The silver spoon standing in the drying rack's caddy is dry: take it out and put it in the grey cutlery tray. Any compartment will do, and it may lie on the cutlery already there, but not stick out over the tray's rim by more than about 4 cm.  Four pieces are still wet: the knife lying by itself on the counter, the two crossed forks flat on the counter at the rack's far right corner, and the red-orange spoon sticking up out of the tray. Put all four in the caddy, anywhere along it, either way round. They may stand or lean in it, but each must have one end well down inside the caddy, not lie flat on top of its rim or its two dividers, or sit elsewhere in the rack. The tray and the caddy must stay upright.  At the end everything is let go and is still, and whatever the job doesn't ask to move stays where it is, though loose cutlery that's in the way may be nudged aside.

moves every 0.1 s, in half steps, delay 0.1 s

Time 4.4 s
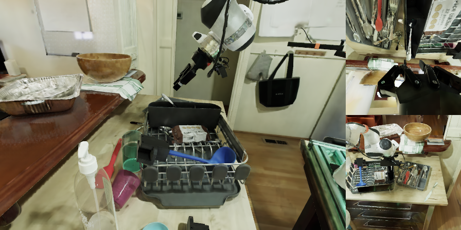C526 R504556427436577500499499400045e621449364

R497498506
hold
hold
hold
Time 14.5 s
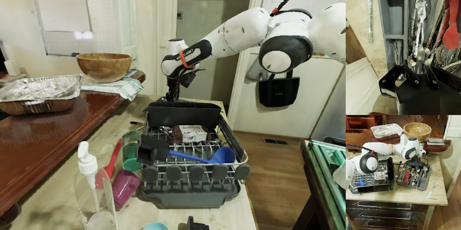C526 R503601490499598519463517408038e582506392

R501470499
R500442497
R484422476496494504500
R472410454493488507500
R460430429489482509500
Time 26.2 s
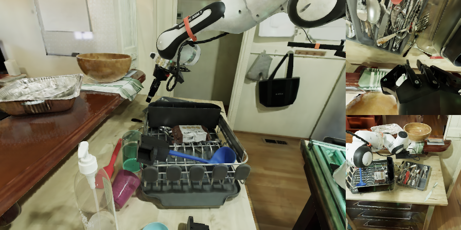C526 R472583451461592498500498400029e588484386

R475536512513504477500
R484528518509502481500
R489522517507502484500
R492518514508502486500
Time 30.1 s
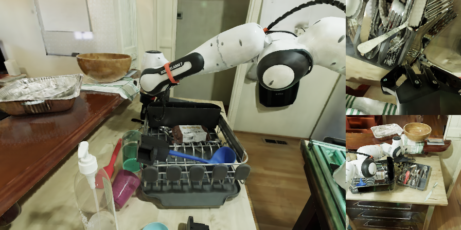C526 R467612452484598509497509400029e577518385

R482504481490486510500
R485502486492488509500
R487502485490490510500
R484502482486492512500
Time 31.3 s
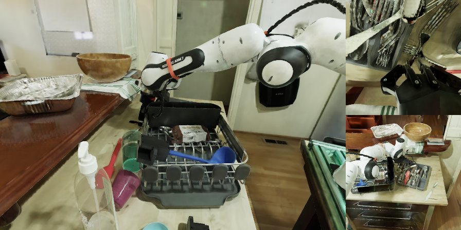C526 R464612448475597496499495400029e578519389

R497500489499494504500
R497500492
R498502493
R501502496
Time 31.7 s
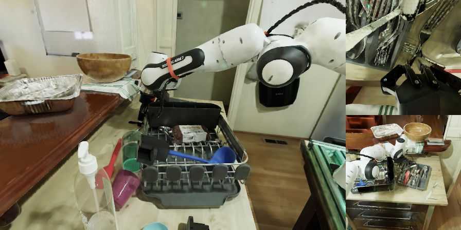C526 R463612447474596495500495400029e579519389

R504502498
R504502498
R507502498
R507502498
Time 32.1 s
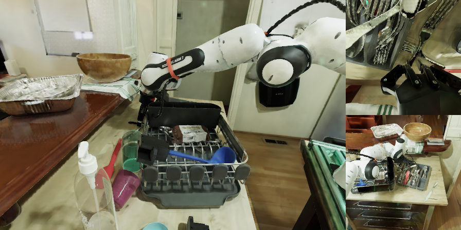C526 R462612446473596495501495400029e579518389

R507502498
R507502498
R507502498
R507502498
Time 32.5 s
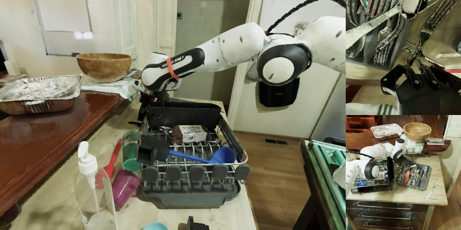C526 R462612446472596495501495400029e579518388

R504502498
R504502498
hold
hold
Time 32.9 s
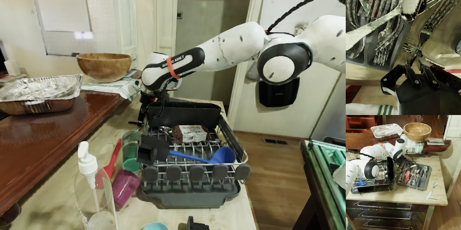C526 R463612446473596495501495400029e579517388

R507500501503500494500
R513500504505502489500
R513500504505502489500
R513502504505502489500
R509506505505502491500
R509508505505502491500
R509510505505502491500
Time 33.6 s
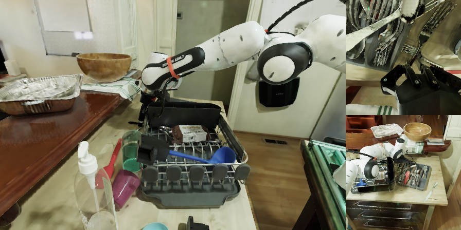C526 R464612446474596494502495400029e579517388

R509512505505502491500
R509514505505502491500
R509514505505502491500
R509514505505502491500
R509514505505502491471
R509514505505502491471
R507516504505504491475
R501516499504504493484
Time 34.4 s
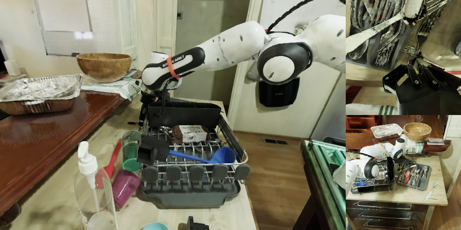C526 R464612447475597495502496400015e579517388

R500516497503502494487
R501516499503502494487
R501514499503502494487
R501514499503502494490
R501516499503502494490
R501516499503502494490
R501516499503502494490
R501516499503502494490
R501516499503502494490
R501516499503502494490
R501514499503502494490
R501514499503502494490
R501516499503502494490
R501516499503502494490
R501514499503502494490
R501502499503502500490
R501490499503502506490
R487478499502502513490
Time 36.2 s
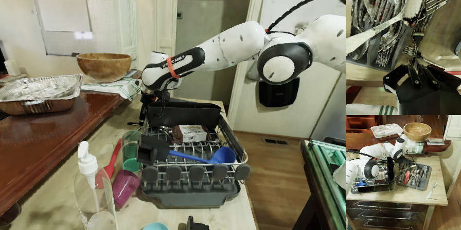C526 R464612447475597496501496400013e579516388

R470468500503502520490
R453456500502502524490
R438444502502500527490
R441428502501500523490
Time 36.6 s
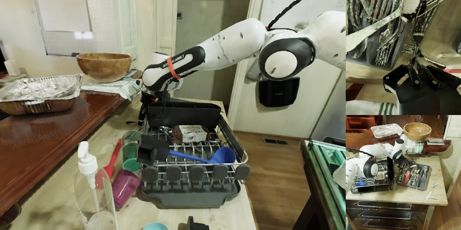C526 R462611447470595497500497400013e578514388

R445414506501500517490
R479406508500500506490
R510404507498500496490
R548418504498500487490
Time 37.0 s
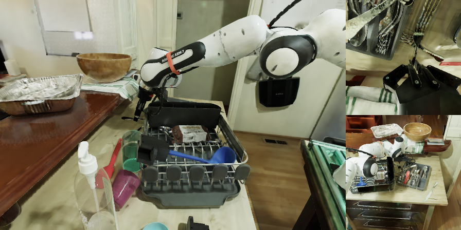C526 R458604446466594497501497400013e579512387

R577432506501502482490
R574448503502502483490
R578446499502500489490
R582440495501498493490
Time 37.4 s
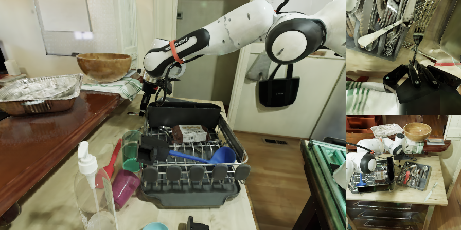C526 R467598447472596496500496400013e581502387

R576438495
R576406500498494514490
R574378503494492533490
R578356502489490547490
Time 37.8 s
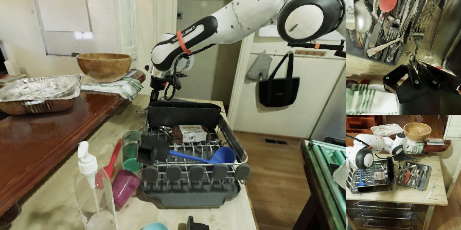C526 R477593447474596494502494400013e586489385

R584342502486490553490
R565374498493492540490
R564374497493494540490
R558372494494494544490
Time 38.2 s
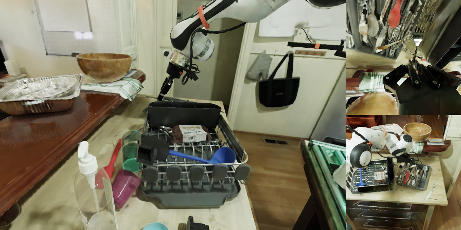C526 R488577449455588484508486401013e600471388

R559364495493492551490
R569356502493492554490
R573362495490492554490
R572370485490490554490
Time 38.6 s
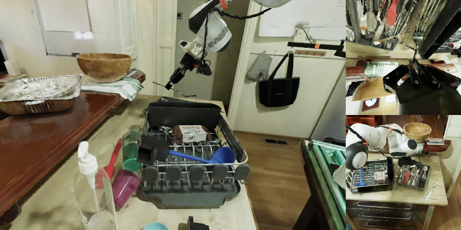C526 R497562447437574476516482403013e613461387

R567388470490490554490
R561404458490490554490
R556420446490492554490
R551432443492492553490
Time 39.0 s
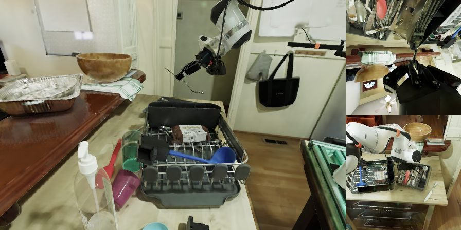C526 R508550441422553467526479406013e624453385

R534444461496496540490
R527446468497498535490
R520446475498498534490
R518444478498498534490
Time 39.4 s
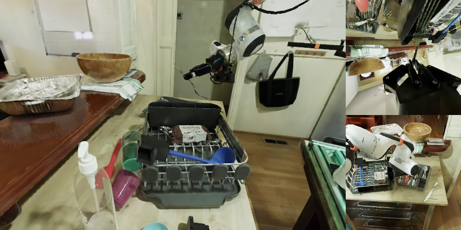C526 R515547432415535461533479408013e629451383

R517448485500498530490
R510454498502500521490
R507454504502502518490
R503454506502502518490
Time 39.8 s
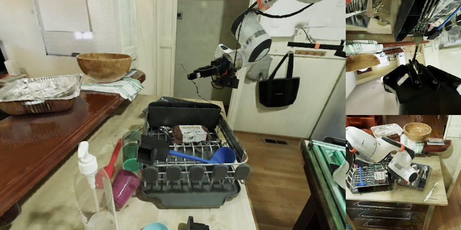C526 R518545427413524458538480410013e631450382

R503454506502502518490
R503456508502502518490
R505456510502502518490
R505456510502502518490
